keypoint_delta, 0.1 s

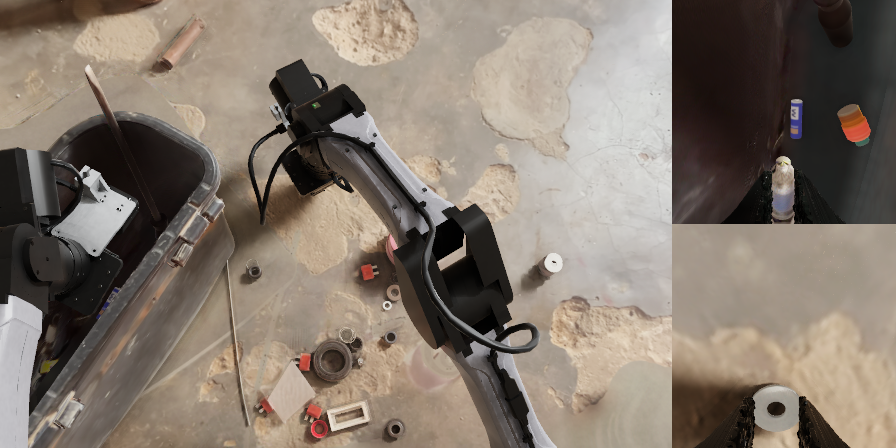R -26 863 363, -7 99 12, 86 0 51, 24. L -293 680 174, -14 96 24, 87 24 -43, 13. Camera 877, 0 95 32, 100 0 0

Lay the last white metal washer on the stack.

R501507499510500500496500491 L502547511491499492514507481
